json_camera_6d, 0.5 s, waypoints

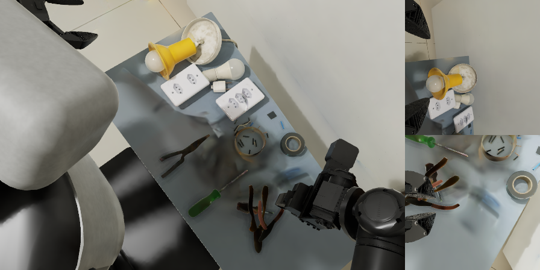R 203 173 871, -7 25 97, 88 48 -6, 22. L -250 -264 846, 73 -14 67, 42 87 -28, 92. Camera 971, 0 -30 -95
{"right": {"position": [0.203, 0.173, 0.871], "rotation": [0.478, -0.842, 0.251, 0.875, 0.480, -0.056], "gripper": 0.022}, "left": {"position": [-0.250, -0.264, 0.846], "rotation": [0.540, -0.480, -0.692, 0.417, 0.866, -0.275], "gripper": 0.092}}

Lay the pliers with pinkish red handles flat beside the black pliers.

{"right": {"position": [0.204, 0.182, 0.918], "rotation": [0.440, -0.857, 0.269, 0.898, 0.420, -0.130], "gripper": 0.022}, "left": {"position": [-0.250, -0.264, 0.846], "rotation": [0.540, -0.480, -0.692, 0.417, 0.866, -0.275], "gripper": 0.092}}
